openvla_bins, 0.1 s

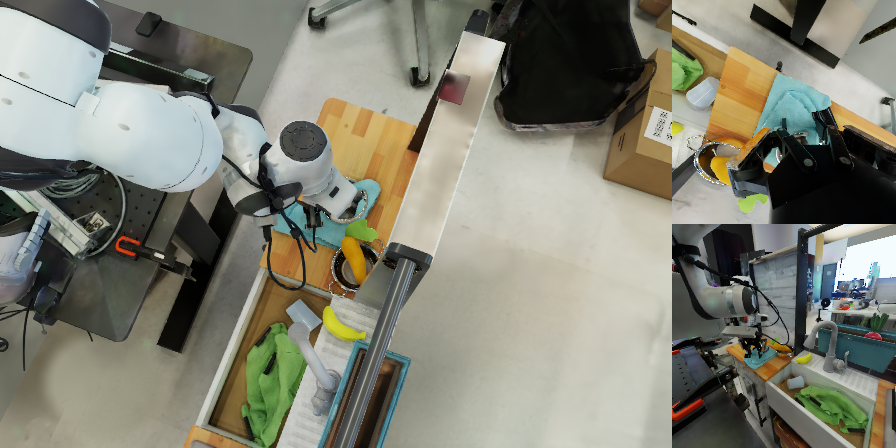R -50 -37 1245, 0 25 97, -13 -96 25, 49. Camera 1215, 0 -25 -97

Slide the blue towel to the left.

129 124 129 128 128 128 148
